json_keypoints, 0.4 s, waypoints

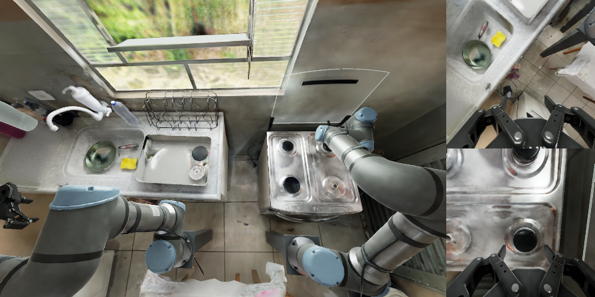R 575 -546 75, -1 0 -100, 100 0 -1, 87. L 149 829 383, -1 0 -100, -77 -64 0, 88. Camera 145 -1 1083, 37 9 -93, 3 -100 -8
{"right": {"points": [576.0, -546.2, 194.8, 521.9, -545.9, 75.1, 628.9, -546.4, 74.5]}, "left": {"points": [149.7, 828.6, 502.6, 107.8, 794.1, 382.8, 190.3, 863.2, 382.4]}}

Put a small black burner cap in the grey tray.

{"right": {"points": [577.8, -544.6, 154.3, 523.7, -544.3, 34.4, 631.3, -545.0, 34.1]}, "left": {"points": [149.8, 828.6, 502.5, 107.9, 794.0, 382.7, 190.3, 863.2, 382.2]}}
